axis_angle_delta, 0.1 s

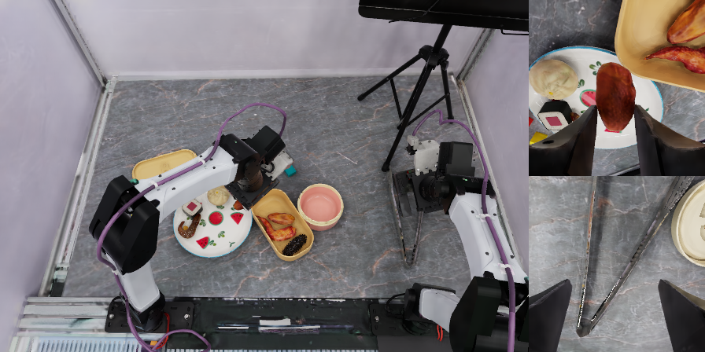R 254 -330 99, 50 5 -87, 22 -97 7, 84. L 262 89 92, 22 -5 -97, -72 -69 -13, 33. Camera -169 7 969, 49 3 -87, 1 -100 -3

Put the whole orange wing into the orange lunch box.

right position: 0.0 0.0 0.0
left position: 0.9 -2.3 0.8; rotation: 0.03 -0.06 -1.00 15.0; gripper: 0.0
